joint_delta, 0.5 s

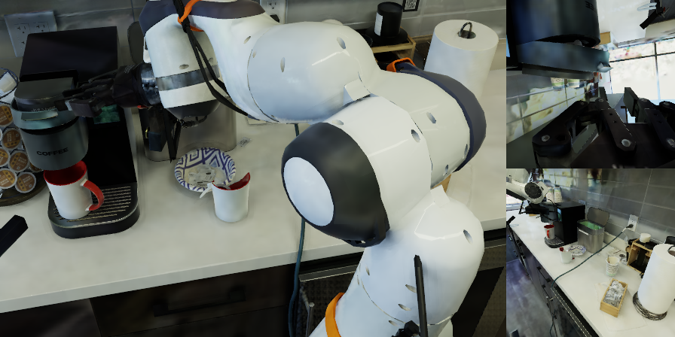R joints 24 -9 4 -127 96 136 -109, 511 408 385, 27 92 -29, -94 31 12, 30. Camera -376 210 974, 74 -11 -66, -15 -99 0

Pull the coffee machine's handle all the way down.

R475409463432447433540549
